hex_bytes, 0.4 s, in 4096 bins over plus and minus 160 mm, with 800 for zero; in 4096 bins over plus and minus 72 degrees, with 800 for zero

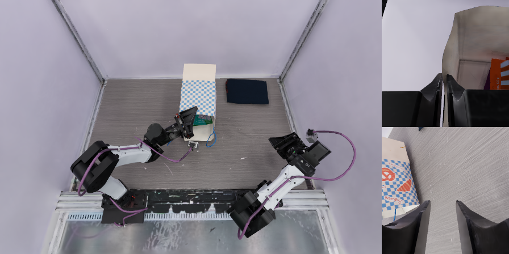R 355 798 379, -8 47 88, 67 68 -30, 35. L 6 679 468, 88 -22 42, 15 97 19, 7. Camera 972, -2 87 50, 100 2 0

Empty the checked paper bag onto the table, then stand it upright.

8008008008008008009AC8B17E479B82280584DFFF
